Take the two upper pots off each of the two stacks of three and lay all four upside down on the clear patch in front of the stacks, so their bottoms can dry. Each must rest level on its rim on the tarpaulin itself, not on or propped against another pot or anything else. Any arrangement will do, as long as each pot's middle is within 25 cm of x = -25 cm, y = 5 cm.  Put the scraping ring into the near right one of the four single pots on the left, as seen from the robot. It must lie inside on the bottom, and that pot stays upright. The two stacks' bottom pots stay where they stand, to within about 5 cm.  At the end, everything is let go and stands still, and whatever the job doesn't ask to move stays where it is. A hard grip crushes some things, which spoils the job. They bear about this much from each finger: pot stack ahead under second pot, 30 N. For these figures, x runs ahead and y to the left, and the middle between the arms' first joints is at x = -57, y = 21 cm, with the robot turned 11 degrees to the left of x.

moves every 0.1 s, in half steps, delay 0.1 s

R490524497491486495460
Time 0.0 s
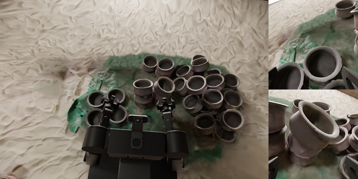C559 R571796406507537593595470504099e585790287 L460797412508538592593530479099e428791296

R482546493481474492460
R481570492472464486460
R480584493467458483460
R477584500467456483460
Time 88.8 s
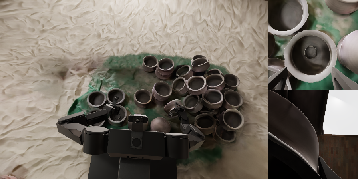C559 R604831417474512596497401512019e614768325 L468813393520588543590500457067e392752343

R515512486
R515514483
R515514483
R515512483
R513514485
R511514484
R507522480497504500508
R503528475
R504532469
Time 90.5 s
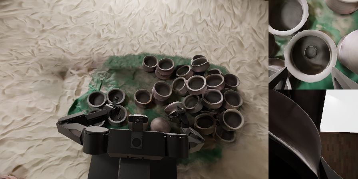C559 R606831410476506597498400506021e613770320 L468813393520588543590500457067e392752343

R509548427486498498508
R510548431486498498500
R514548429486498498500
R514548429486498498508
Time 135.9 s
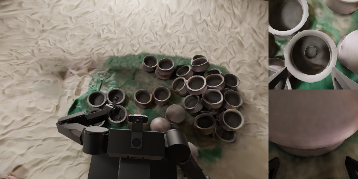C559 R624867289492554584599500510100e613764256 L468813393520588543590500457067e392752343

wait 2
R499502511
R494502522
R492500532
R489498541506498501500
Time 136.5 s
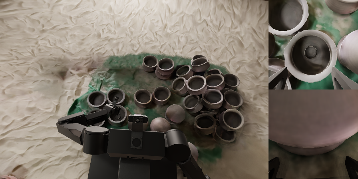C559 R624868290491556583599500511100e613764256 L468813393520588543590500457067e392752343

R494492538506498501500
R496488538507500500500
R499478544510500500500
R501474534510500500500
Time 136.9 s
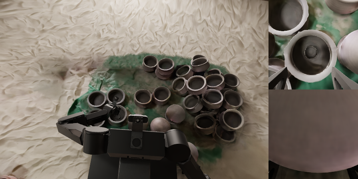C559 R621867294490554583599500511100e613764256 L468813393520588543590500457067e392752343

R498472534511498501500
R502470549513500500500
R504476560512500499500
R500478568511498501500
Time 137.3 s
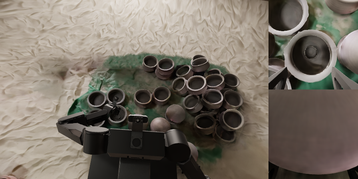C559 R621866295491554584599500510100e614762253 L468813393520588543590500457067e392752343

R495482572511498501500
R494480578513498500500
R496480584514498502500
R496478589514498502500
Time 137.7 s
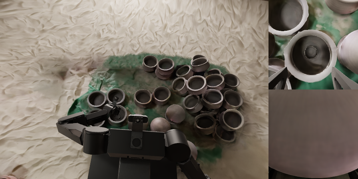C559 R620866299491556582599500511100e614762253 L468813393520588543590500457067e392752343

R499478594516500501500
R498474600518498501500
R496472609518498501500
R496470622518498501500
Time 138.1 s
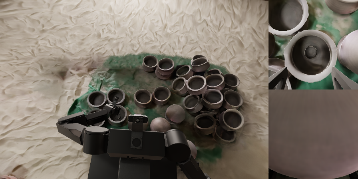C559 R620867301491558581599500511100e614762254 L468813393520588543590500457067e392752343

R495468628522498503500
R494466626524498502500
R492466637524498502500
R490464644527498502500
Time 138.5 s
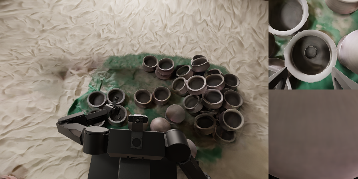C559 R620868303491560579599500511101e615762254 L468813393520588543590500457067e392752343

R500500500500500500500
R500500500
hold
R502498506
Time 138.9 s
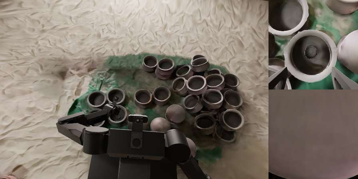C559 R620868304492561579599500511100e615762255 L468813393520588543590500457067e392752343

R502496506
R503496508
R501490517511500501500
R499480528518502501500
R499486531516502501500
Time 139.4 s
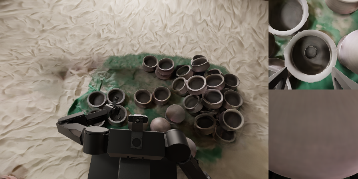C559 R620867305491558581599500510100e615762255 L468813393520588543590500457067e392752343

R496488538516502501500
R495492546513504500500
R493494556508504501500
R493488566508504501500
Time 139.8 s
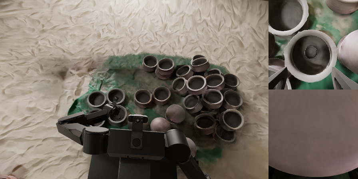C559 R620866305493555583600499509100e614763255 L468813393520588543590500457067e392752343

R494478578514504502500
R492470585517502502500
R492472592517502502500
R492472592517502502500
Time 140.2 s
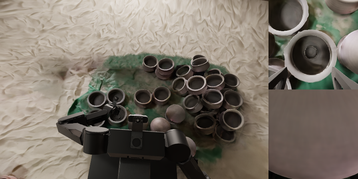C559 R619867308495557582600500507101e613763254 L468813393520588543590500457067e392752343

R491476590516502501500
R492472595517502502500
R491468600520502503500
R492466605518500501500
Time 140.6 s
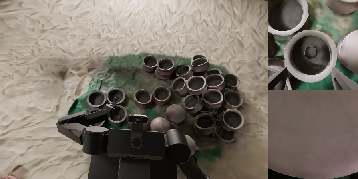C559 R619867311496558582600499505101e613763255 L468813393520588543590500457067e392752343

R491468603518500501500
R492466585517500502500
R494474570514500502500
R496478564513498500500
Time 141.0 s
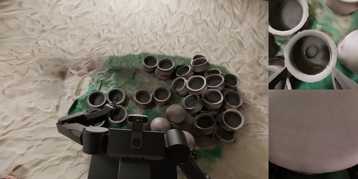C559 R618865319497555583600499505101e614764256 L468813393520588543590500457067e392752343

R497480565513498500500
R496478571514500502500
R497478568513500500500
R496480564511500501500
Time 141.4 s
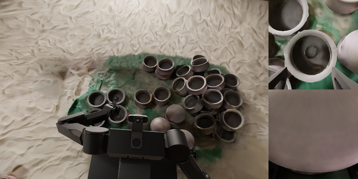C559 R618865322497555583600499505101e614765257 L468813393520588543590500457067e392752343

R493480563512498503500
R495478562514500502500
R497480555513500500500
R495480546511500501500
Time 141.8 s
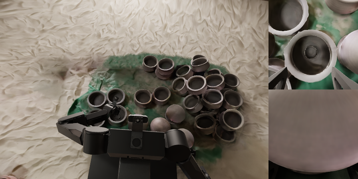C559 R618865324496555583600499505101e614765258 L468813393520588543590500457067e392752343

R495482546511500501500
R500500500500500500500
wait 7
R502504486
R503510468
R503498442
R504482424494500499500
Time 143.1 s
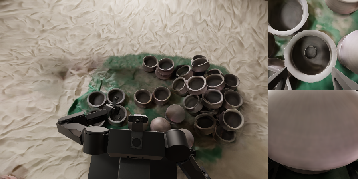C559 R618864324496552585600500505100e613765258 L468813393520588543590500457067e392752343

R502442418489498499500
R511406439488496497500
R507372482493488498500
R499372506492486499500
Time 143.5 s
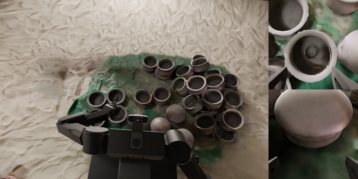C559 R618852310496558581600500505100e618751246 L468813393520588543590500457067e392752343

R491386512493486500500
R492404506492486499500
R494430499492490499500e517432487
R498448497494492499500e509448488
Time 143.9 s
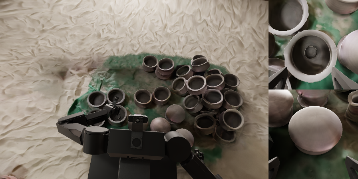C559 R618831311490563577599500513100e626731242 L468813393520588543590500457067e392752343

R503474498
R501496489
R505504491
R505504491
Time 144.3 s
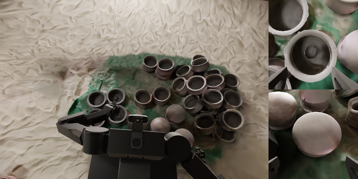C559 R617826312489563577599500514100e627726240 L468813393520588543590500457067e392752343

R505504491
R505502491
R505502494
R505502496
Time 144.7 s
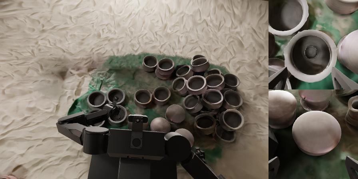C559 R618826311489564576599500515100e627726240 L468813393520588543590500457067e392752343

hold
hold
hold
hold
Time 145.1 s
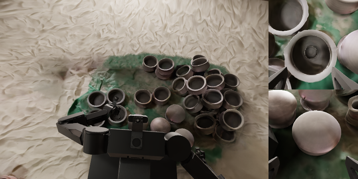C559 R618826311489564576599500515100e627726241 L468813393520588543590500457067e392752343

hold
hold
hold
hold
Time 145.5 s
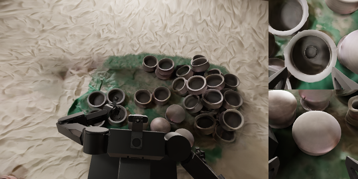C559 R618826311489564576599500515100e627726241 L468813393520588543590500457067e392752343

hold
hold
hold
hold
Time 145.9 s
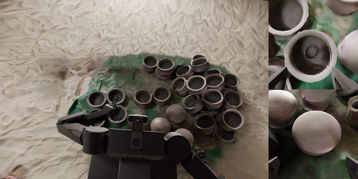C559 R618826311489564576599500515100e627726241 L468813393520588543590500457067e392752343

done
